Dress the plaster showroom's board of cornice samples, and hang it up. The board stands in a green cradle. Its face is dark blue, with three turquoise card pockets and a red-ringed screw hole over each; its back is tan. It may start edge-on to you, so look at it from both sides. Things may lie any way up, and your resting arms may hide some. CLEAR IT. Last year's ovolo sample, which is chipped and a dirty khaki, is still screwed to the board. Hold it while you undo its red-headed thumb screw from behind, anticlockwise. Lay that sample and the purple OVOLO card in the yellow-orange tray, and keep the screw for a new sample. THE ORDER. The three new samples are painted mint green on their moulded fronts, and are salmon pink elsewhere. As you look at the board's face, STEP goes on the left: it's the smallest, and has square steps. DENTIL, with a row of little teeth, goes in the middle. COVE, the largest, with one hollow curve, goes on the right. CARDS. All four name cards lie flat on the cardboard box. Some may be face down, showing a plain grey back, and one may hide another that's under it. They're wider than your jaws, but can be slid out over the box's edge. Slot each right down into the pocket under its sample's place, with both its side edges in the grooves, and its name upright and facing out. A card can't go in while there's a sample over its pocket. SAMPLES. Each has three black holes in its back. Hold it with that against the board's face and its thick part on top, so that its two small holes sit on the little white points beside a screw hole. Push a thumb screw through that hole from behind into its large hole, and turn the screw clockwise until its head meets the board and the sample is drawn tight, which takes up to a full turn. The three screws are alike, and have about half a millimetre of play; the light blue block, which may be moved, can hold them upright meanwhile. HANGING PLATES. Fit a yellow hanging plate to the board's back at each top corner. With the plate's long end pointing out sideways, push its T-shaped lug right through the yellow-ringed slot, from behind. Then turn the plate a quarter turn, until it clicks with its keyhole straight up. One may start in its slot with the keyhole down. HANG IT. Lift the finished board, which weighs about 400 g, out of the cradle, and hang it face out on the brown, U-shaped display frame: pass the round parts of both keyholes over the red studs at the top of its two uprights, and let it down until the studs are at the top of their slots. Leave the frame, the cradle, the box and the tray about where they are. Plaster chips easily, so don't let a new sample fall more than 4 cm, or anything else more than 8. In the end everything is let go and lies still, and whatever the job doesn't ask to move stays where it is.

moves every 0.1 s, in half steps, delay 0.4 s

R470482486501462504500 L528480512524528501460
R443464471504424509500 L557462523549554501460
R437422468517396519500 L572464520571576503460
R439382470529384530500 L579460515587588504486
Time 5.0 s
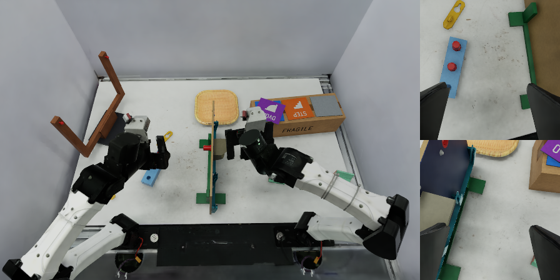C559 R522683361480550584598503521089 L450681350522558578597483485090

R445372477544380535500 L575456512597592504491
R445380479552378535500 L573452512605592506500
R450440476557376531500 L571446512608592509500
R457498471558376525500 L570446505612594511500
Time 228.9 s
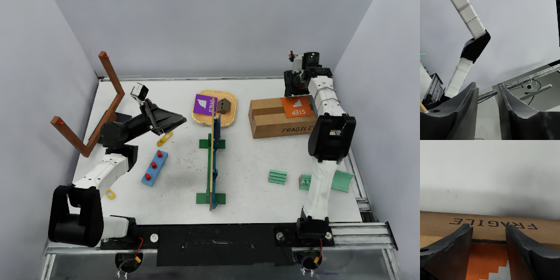C559 R581712436492579561599500513036 L476651363590474535486407466024

R522514427488508498500
R523516431488508498500
R524504452488508498500
R523492464490508498500
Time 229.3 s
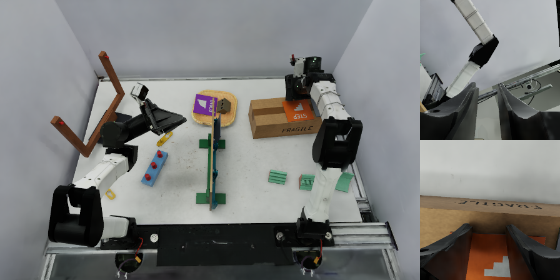C559 R580711428492579560599500513036 L476651363590474535486407466024

R521482474492506498500
R520468481494506499500
R522462470494506497500
R523462464496506497500
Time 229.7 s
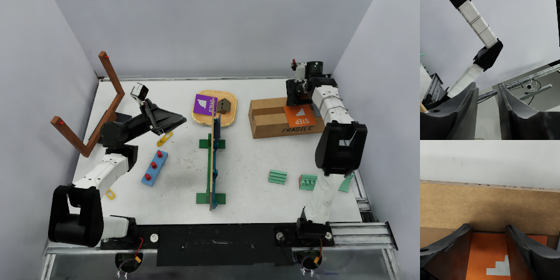C559 R580711422492580559599500513036 L476651363590474535486407466024

R523474454496506499500
R522478457496506497500
R521484455494506499500
R517496456492504498500
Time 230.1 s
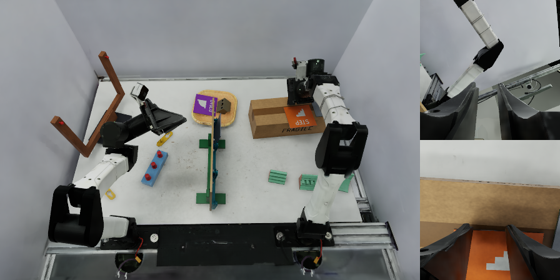C559 R580708421492581558599501513036 L476651363590474535486407466024

R517504452490504498500
R518506450490504498500
R520500451492506498500
R519498455492506498500
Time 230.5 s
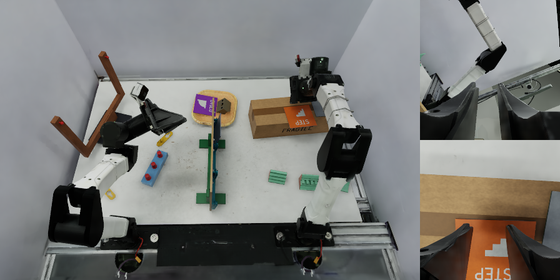C559 R581703420493579560599500512036 L476651363590474535486407466024

R518500461492504498500
R517504467492504498500
R516510468492504498500
R516510468492504498500
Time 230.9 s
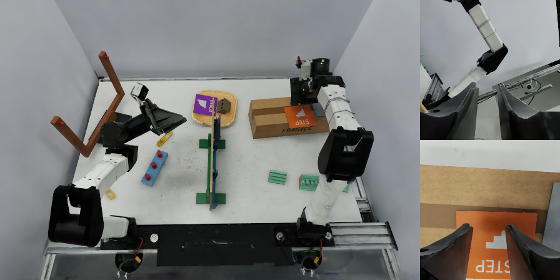C559 R582702417493580560599500512036 L476651363590474535486407466024

R516510468492504498500
R515506474494504499500
R509502485
R503502493
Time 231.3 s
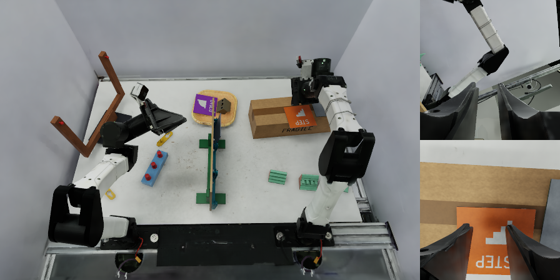C559 R582701416493580560599500512036 L476651363590474535486407466024

R501504496
R500504498
hold
hold
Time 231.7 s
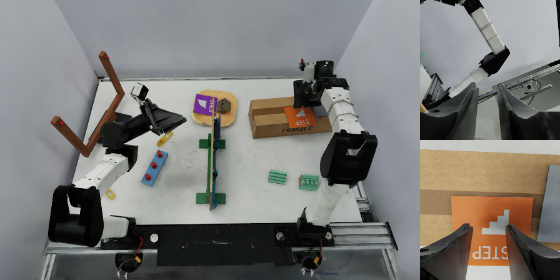C559 R584702412494581558599500510036 L476651363590474535486407466024

hold
R508474502512490488505
R516448499523478476505
R516426489538464462500
R515408485552454453500
R509410483559448448500
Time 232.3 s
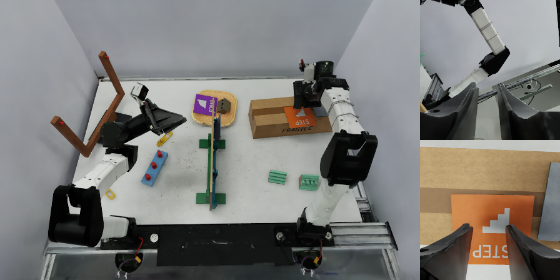C559 R584702412494582557599500511036 L476651363590474535486407466024

R508414489562444445500
R508416502564442443500
R503416507566440443500
R501420506570438442500
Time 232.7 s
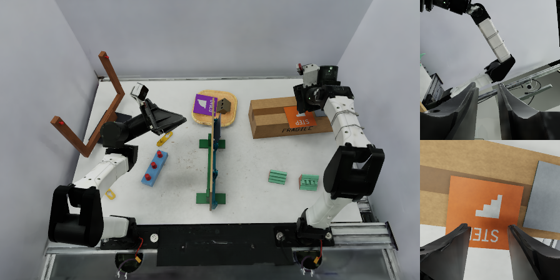C559 R585695405496575566595483525040 L476651363590474535486407466024

R495422505574438441500
R490442500577436439500
R486458499578434435500
R485488493578434434500
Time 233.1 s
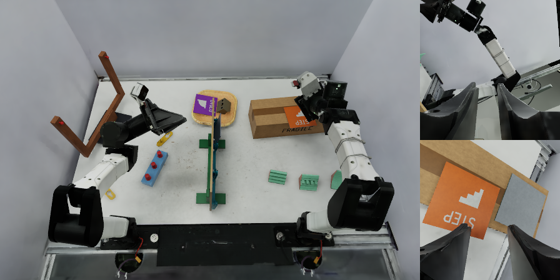C559 R587686399494557582578452539040 L476651363590474535486407466024

R482506486578434432500
R479518480579434430500
R479516473581434426500
R490542476567442436500
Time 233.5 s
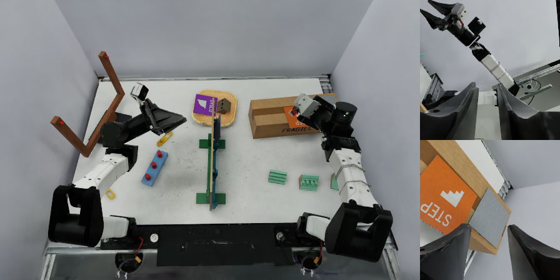C559 R589685394483534592550422538040 L476651363590474535486407466024

R505576474551452447500
R489574492535460464500
R474556509525466474500
R464508518524472480500
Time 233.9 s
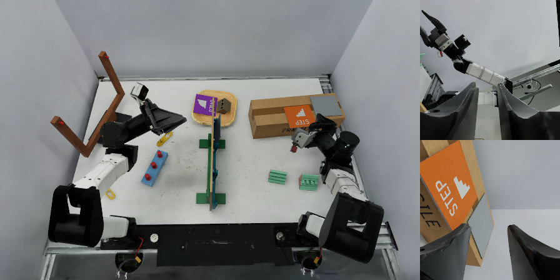C559 R591697389467517593518405524040 L476651363590474535486407466024

R469484514521478486500
R478476510516484491500
R482486507511488496500
R484494507506490499500
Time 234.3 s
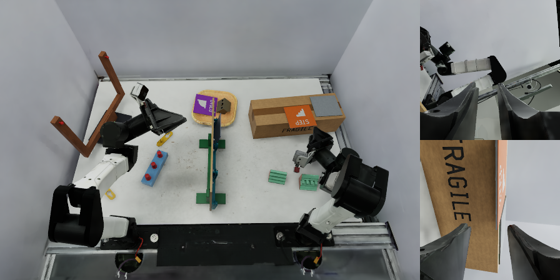C559 R593714386457515589502402517040 L476651363590474535486407466024

R484496507504490501500
R487502506502492502500
R493500505500494502500
R499498506
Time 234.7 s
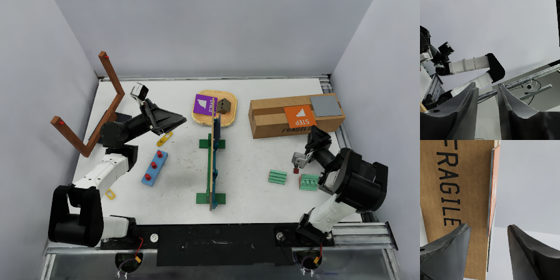C559 R591712387454511588495401510040 L476651363590474535486407466024

R501496506
R503496505
hold
R502504500
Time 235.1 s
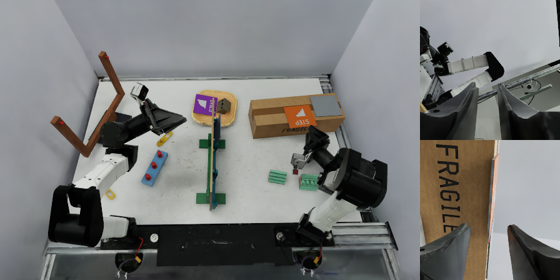C559 R589712387450510586495401509040 L476651363590474535486407466024

hold
hold
hold
hold
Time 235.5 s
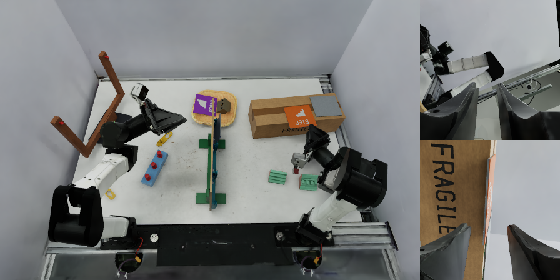C559 R589711388450510586495400508040 L476651363590474535486407466024

hold
hold
hold
R501496506502502500485
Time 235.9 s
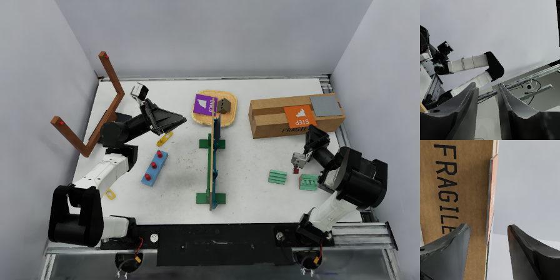C559 R589712388450510586496401509040 L476651363590474535486407466024

R502498513502504498485
R496500522502504498489
R493502527
R495506524
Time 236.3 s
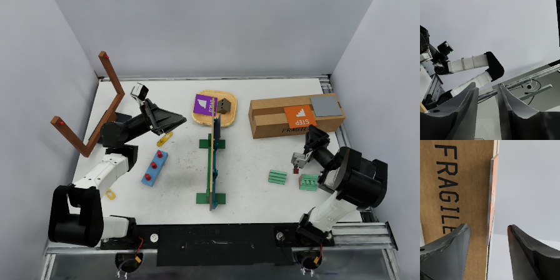C559 R589712388450510586496401510038 L476651363590474535486407466024

R498508520
R502506519
R501506518500504498500
R501506518
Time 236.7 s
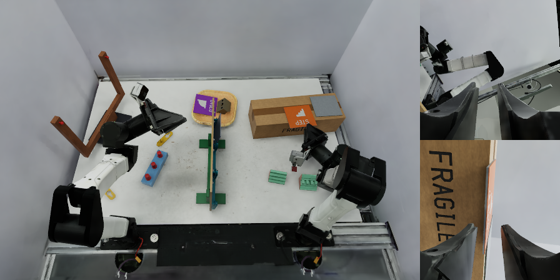C559 R587712390449510585496400509026 L476651363590474535486407466024

R499506516
R497512516
R498514512498502500500
R502510511
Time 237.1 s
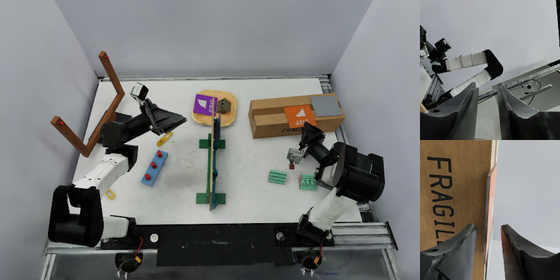C559 R586712393449510585496401509026 L476651363590474535486407466024

R507506507
R507508505
R506510503
R506510501
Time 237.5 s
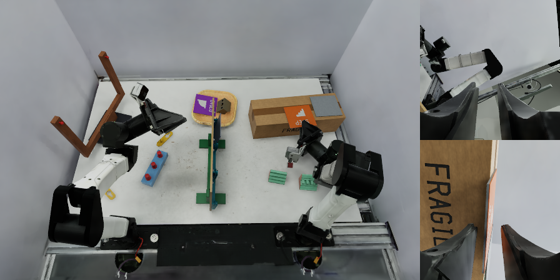C559 R584712395448510585495401509026 L476651363590474535486407466024

R506508501
R504502501
hold
R502498500502502498475
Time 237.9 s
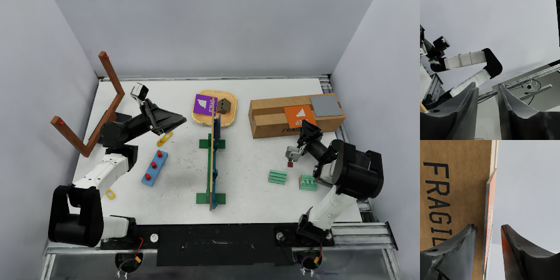C559 R585713395448510585495401509026 L476651363590474535486407466024

R500498500502500500475
R500500500500500500485
R498512498
R498514498493500503500
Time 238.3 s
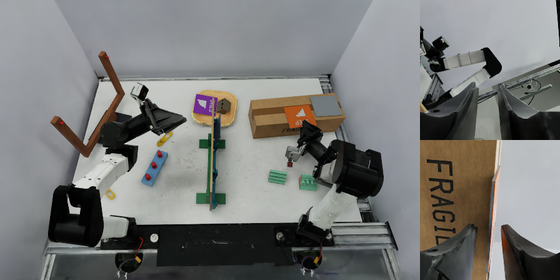C559 R585713395449511585495401510021 L476651363590474535486407466024

R498514498493500503500
R498514498493500503498
R496514497493500503498
R496514497493500503498
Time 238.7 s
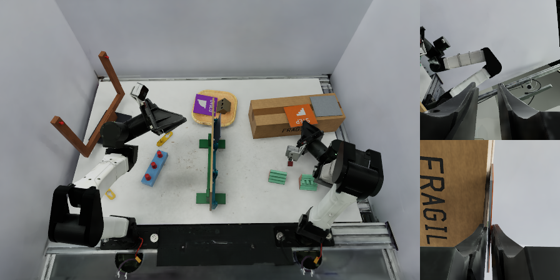C559 R586711396450508586494400506003 L476651363590474535486407466024

R496512497493500503498
R496512497
R496510497
R496510497
R496510497
R496510497
R496510497
R496510497
R498510498
R498510498
R506510491484504509498
R511510486473510515498
R505510473457520524498
R501512462446530528498
R491474451445542530498
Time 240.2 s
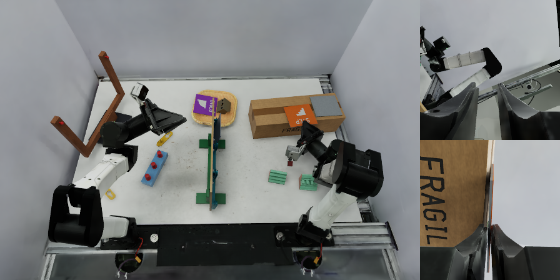C559 R585711396450509586494400507003 L476651363590474535486407466024

R491440441448554535498
R480414433454564538498
R476392434462570540498
R467398437468574539498
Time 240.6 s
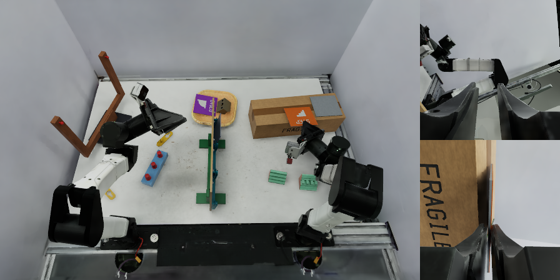C559 R584708393454518587502402521003 L476651363590474535486407466024

R464414434472576541498
R458446431469578545498
R454460430471578547498
R451452436474578550498
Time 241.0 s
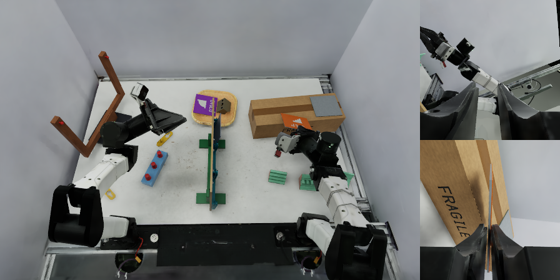C559 R573697381468535588524413543003 L476651363590474535486407466024

R444444442480578553498
R436440449481580555498
R426442451480578559498
R417446454478578561498
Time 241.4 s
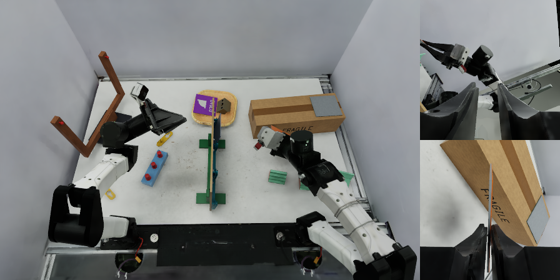C559 R558694367482554582547431556003 L476651363590474535486407466024

R411452454478576563498
R401452454477576567498
R388458456477574569498
R376468458474574572498
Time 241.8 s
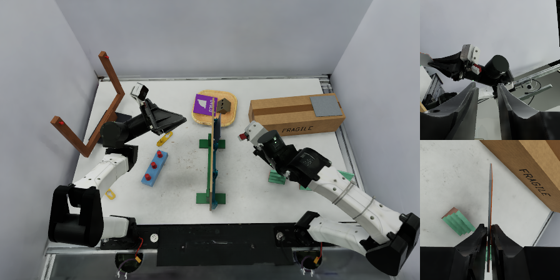C559 R546691354495570571571453552003 L476651363590474535486407466024

R362476457471570578498
R361496461472562574498
R362510465472554570498
R378522477482540553498
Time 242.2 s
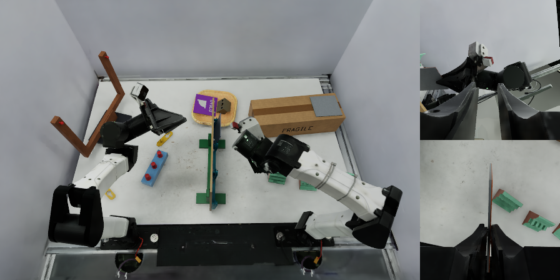C559 R533687344500582558592476533003 L476651363590474535486407466024

R390528489488526542498
R411516507498516534498
R429504519504510531498
R442494526509506528498
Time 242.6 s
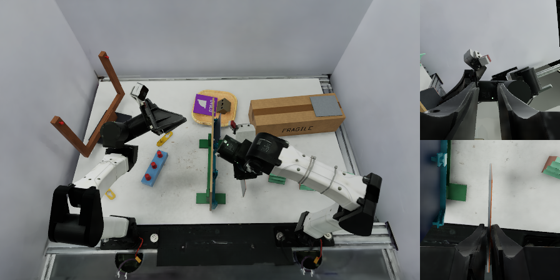C559 R519691334498590543600499507003 L476651363590474535486407466024

R448490527511504527498
R450488527512502525498
R450488527510500524498
R454488526510500522498
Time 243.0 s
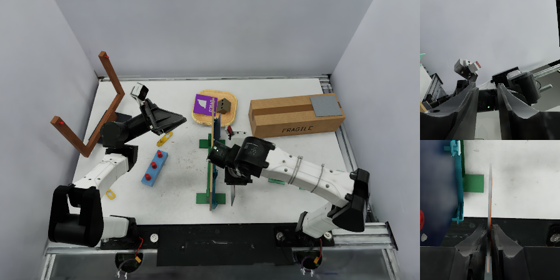C559 R513695330497593537600505498003 L476651363590474535486407466024

R459488525510500520498
R465490522509500518498
R472490519508500514498
R479490514506500511498
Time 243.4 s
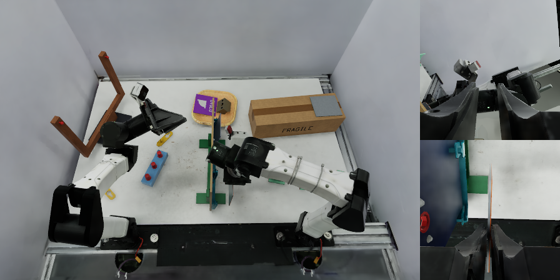C559 R512695331494592538600507497003 L476651363590474535486407466024

R486492510505498507498
R493494505
R500496502
R504498501
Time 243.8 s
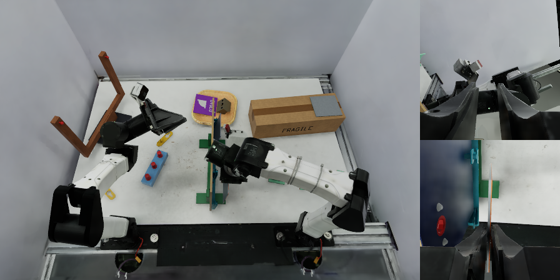C559 R508694333489591540599513497003 L476651363590474535486407466024

R504498499
R504498499
R504498499
R504498499
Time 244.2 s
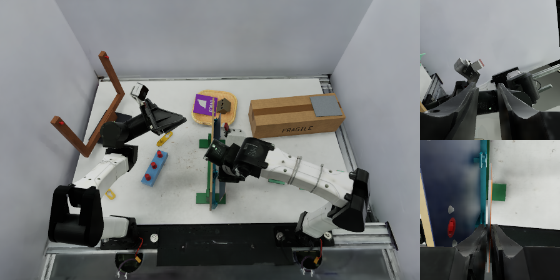C559 R506694333486590541599516498003 L476651363590474535486407466024

R504498499
hold
hold
hold
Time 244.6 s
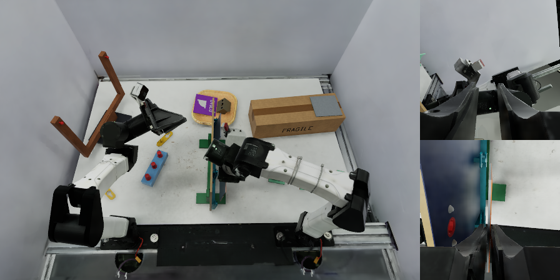C559 R506694333486590542599516498003 L476651363590474535486407466024

hold
hold
hold
hold
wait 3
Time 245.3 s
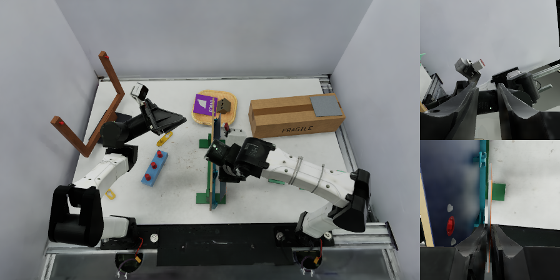C559 R507693333486590541599516498003 L476651363590474535486407466024

R498500502500502502498
R496500501498504502498
R494500501
R494500501498506502498
R487498502498506502498
R482496501498506502498
R475496501
R471494505
R475492505
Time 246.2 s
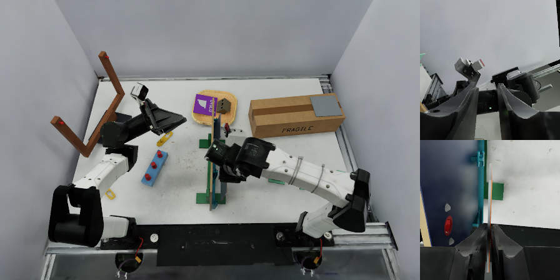C559 R507694333487590541599515498003 L476651363590474535486407466024

R479492502
R482494501
R484494501
R484494501
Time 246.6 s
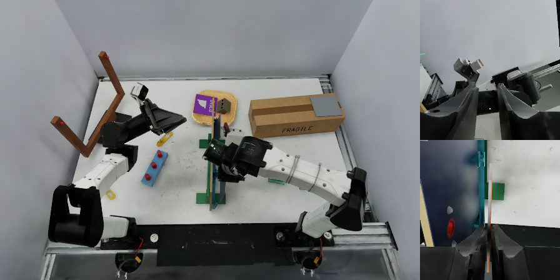C559 R506694333488591540599514496003 L476651363590474535486407466024

R484494501
R484496501
R490498498
R496500499
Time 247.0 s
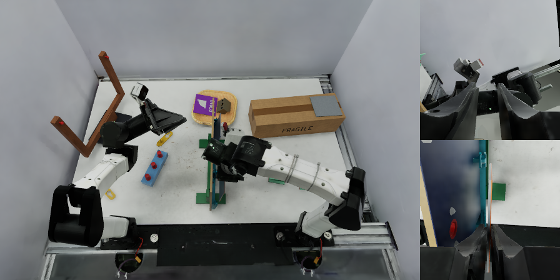C559 R506694334488591540599514496003 L476651363590474535486407466024

hold
hold
hold
R498498502
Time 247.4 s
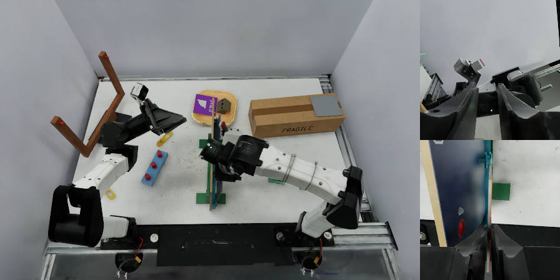C559 R504693334488591540599516495003 L476651363590474535486407466024

hold
R496502501
R494508501498500498498
R493514503499500496498
R491516502497500493498
R494512501
R494506501
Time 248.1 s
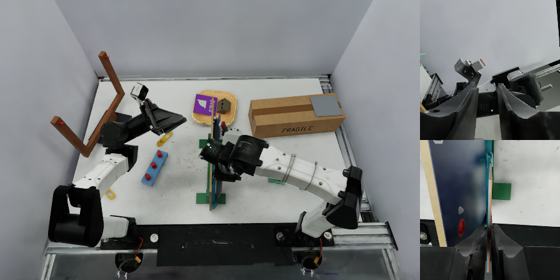C559 R503693334488591540599516495003 L476651363590474535486407466024

R498508502
R498508502
R498508500
R498508500
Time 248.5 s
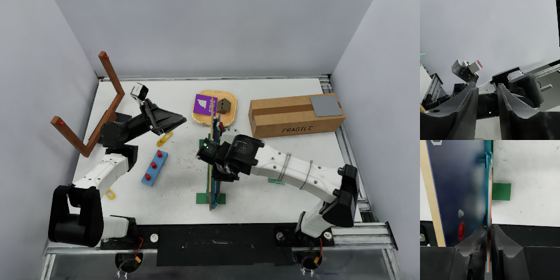C559 R503694334489591540599514495003 L476651363590474535486407466024

R498508500
R498508502
R498506502
R498506502
R500504502
R500500500
R500496500
R502492500
R500492500500498500498
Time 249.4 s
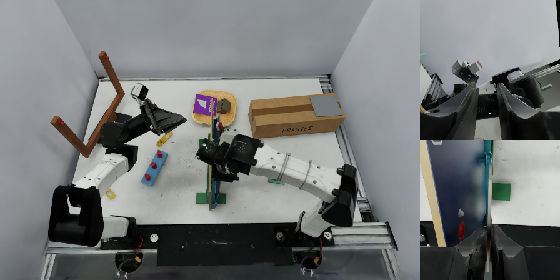C559 R502694334490591540599513495003 L476651363590474535486407466024

R500492500502496502498
R500492500502494502498
R498492500502492502498
R498492500502492502498
R498492500502492502498
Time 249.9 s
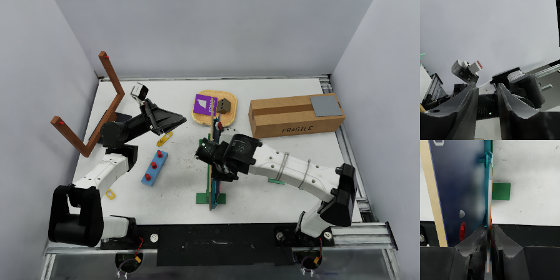C559 R502694334491591539599512495003 L476651363590474535486407466024

R498492500502494502498
R498492500502494502498
R498492500502494502498
R498492500
R498492500
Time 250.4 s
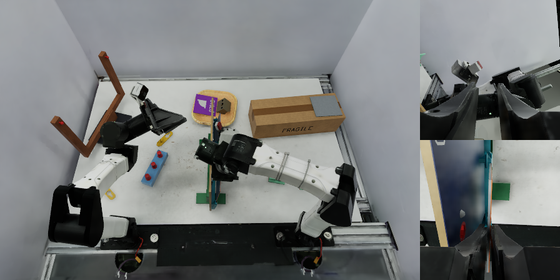C559 R502694334491591539599512496003 L476651363590474535486407466024

R498492500
R498494500
R498494500
R498494500
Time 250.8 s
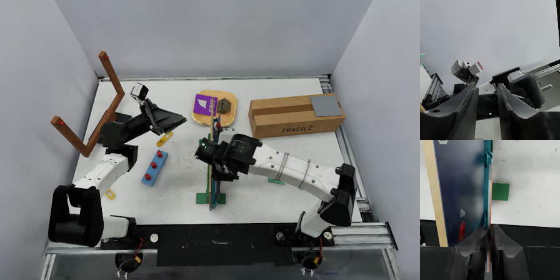C559 R502694334490591539599511498003 L476651363590474535486407466024

R500494500
R502496498
hold
hold
